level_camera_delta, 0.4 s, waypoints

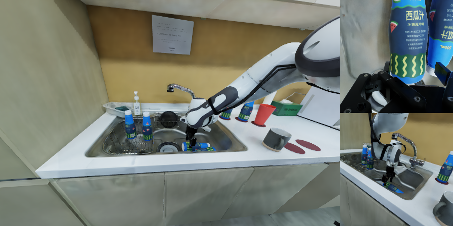R 163 503 537, -5 100 -3, 13 -2 -99, 79. Camera 379, 2 43 90, 100 -5 0

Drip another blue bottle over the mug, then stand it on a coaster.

R527540519503501500501
